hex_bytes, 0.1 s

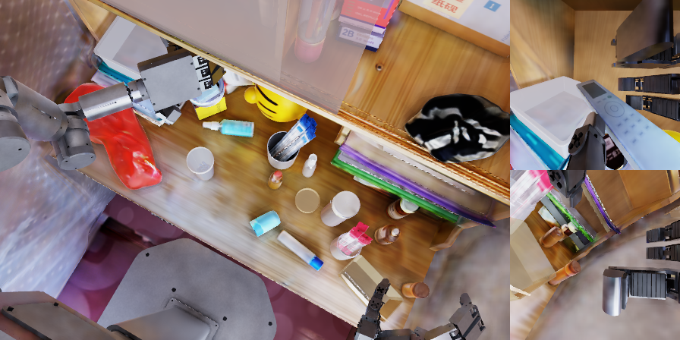R 314 879 -31, 42 38 82, -90 30 32, 124, tips -60 -28 152, -103 -170 146, -78 -190 142, -6 -90 64. L -150 869 475, -23 70 68, 77 -30 56, 41, tips -56 84 127, -68 144 127, -36 146 125, -11 105 33. Camera 1093, 0 97 26, 100 0 0

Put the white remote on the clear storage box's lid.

80080080080080080000080080080080080080080080080080080080092183393390B870768B17800800800800800800800800800800800800
